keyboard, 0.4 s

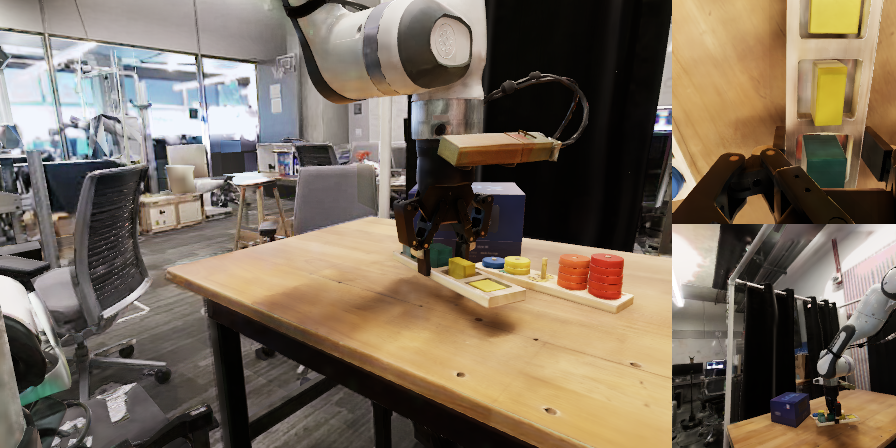R 140 177 544, 1 100 0, -93 1 -36, 53. Camera 224, -1 21 98, 100 3 0

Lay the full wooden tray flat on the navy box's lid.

> d8 r75 w21 e11 x40
